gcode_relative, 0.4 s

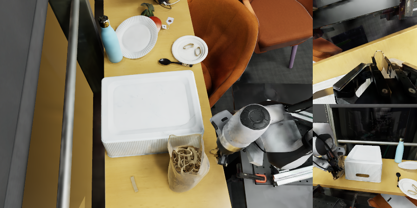R 436 67 66, 6 0 -100, 19 98 1, 23. Camera 640 332 985, 4 -44 -90, -100 -6 -1

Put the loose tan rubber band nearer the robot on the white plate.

G91 G1 X14.5 Y-29.5 Z82.9 A0.0 B0.0 C0.0 S0.0
